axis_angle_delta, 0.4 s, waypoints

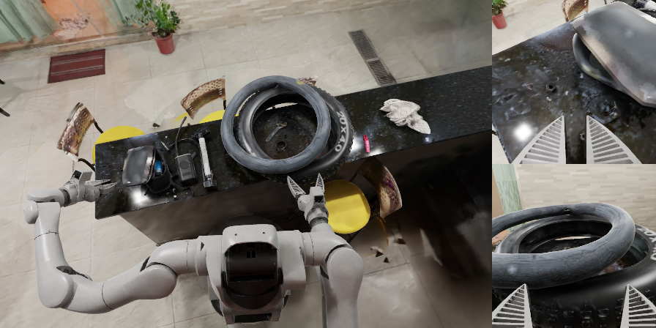R 349 -251 147, 92 2 -39, 2 -100 0, 118. L 401 590 78, 53 -29 -80, -46 -89 2, 25. Camera -130 14 1231, 46 -2 -89, -6 -100 -1

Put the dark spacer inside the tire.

left position: -1.8 -0.7 -2.8; rotation: 0.44 0.63 -0.64 4.0; gripper: 2.6
